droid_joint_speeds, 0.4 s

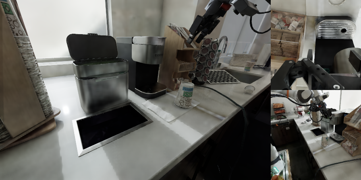R joints -1 -20 -3 -134 -3 143 -2, 562 -39 313, 48 -5 -88, 1 100 -5, 70. Camera 265 487 313, 74 -53 -42, -57 -82 3

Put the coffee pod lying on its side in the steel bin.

[-0.04, -0.10, -0.20, -0.14, -0.02, -0.08, -0.27, 0.22]
